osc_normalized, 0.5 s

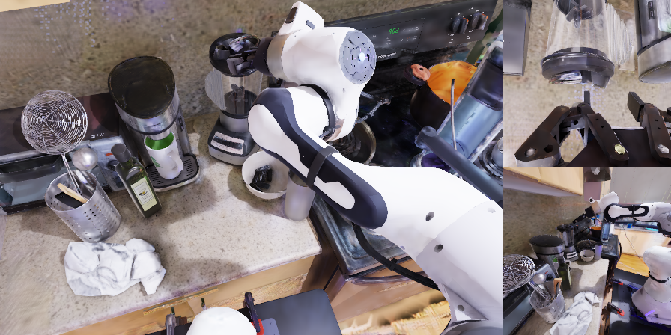R 595 -239 399, 84 23 -49, -27 96 0, 53. Camera -12 -60 832, 57 -18 -80, -31 -95 0

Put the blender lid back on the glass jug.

[-0.002, -0.004, 0.002, 0.000, 0.000, 0.000, -0.20]
